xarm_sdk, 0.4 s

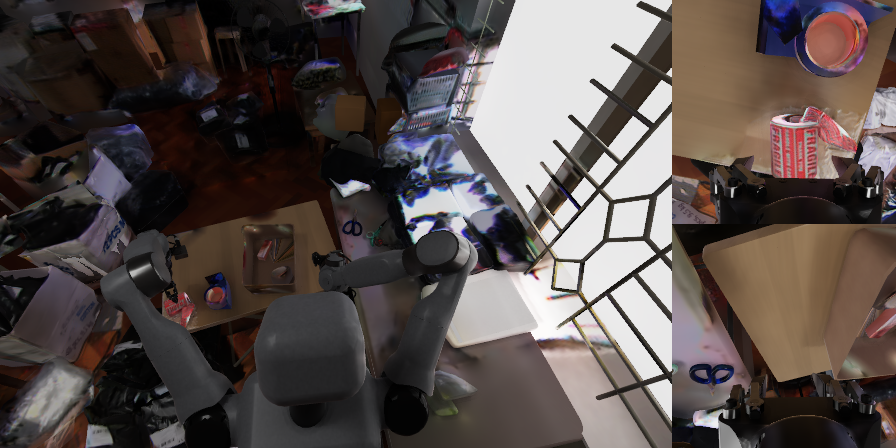R 566 -57 188, 75 10 -65, -1 99 14, 51. L 495 530 110, -6 15 -99, -91 -42 -1, 87. Camera -124 -65 1223, 62 -4 -78, -9 -100 -2
right.set_servo_cartesian([565.9, -57.0, 188.5, 167.6, 48.2, 171.2])
right.set_gripper_position(492)
left.set_servo_cartesian([495.1, 529.7, 109.9, -179.2, 9.5, -65.2])
left.set_gripper_position(838)

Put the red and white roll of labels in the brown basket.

right.set_servo_cartesian([566.0, -56.9, 188.7, 167.6, 48.2, 171.2])
right.set_gripper_position(485)
left.set_servo_cartesian([487.9, 539.8, 108.1, -179.7, 9.7, -65.8])
left.set_gripper_position(850)
